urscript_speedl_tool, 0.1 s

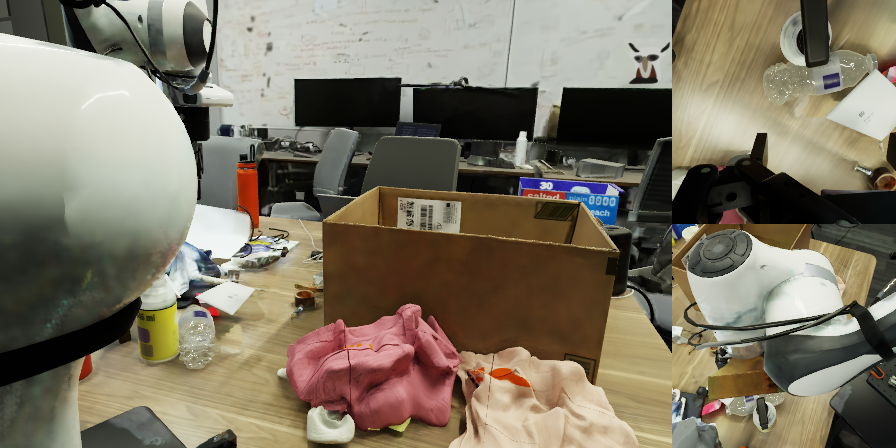R -256 176 759, -4 100 -1, -13 0 99, 86. Camera 469, 0 27 96, 100 0 0

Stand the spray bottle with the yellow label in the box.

speedl(in_tool([0.155, -0.004, 0.015, 0.02, -0.01, -0.22]), a=5)
rq_move(0)
